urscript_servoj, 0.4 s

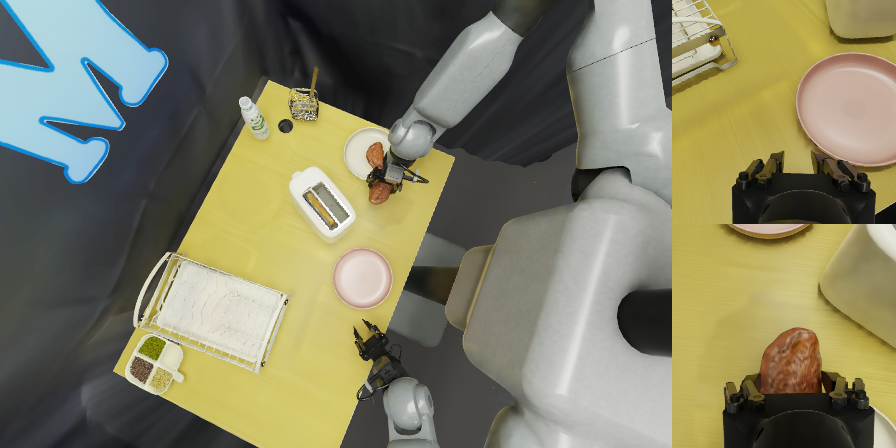R joints 55 48 -132 117 51 -21 -18, 328 -203 79, 0 15 -99, 99 15 2, 71. L joints 86 -1 10 -136 -64 13 -34, 217 233 81, 46 -22 -86, -46 -89 -1, 35. Camera 364 87 953, 6 -14 -99, -91 -41 0
servoj([0.9559, 0.8350, -2.2993, 2.0350, 0.8960, -0.3694, -0.3197]) # right
rq_move(53) # right
servoj([1.5084, -0.0163, 0.1799, -2.3711, -1.1254, 0.2299, -0.5867]) # left
rq_move(155) # left

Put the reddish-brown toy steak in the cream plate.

servoj([0.9470, 0.8671, -2.2887, 1.9477, 0.9275, -0.3670, -0.3922]) # right
rq_move(71) # right
rq_move(152) # left
